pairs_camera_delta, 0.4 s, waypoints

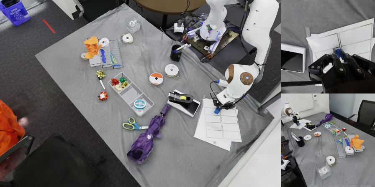R 513 96 1184, -3 50 87, 93 33 -15, 21. Camera 1129, 0 -45 -89

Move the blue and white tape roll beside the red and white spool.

position x=+4 y=+8 z=-4 rotation rx=-1.1 ry=+0.8 rz=+0.5 grip=-21
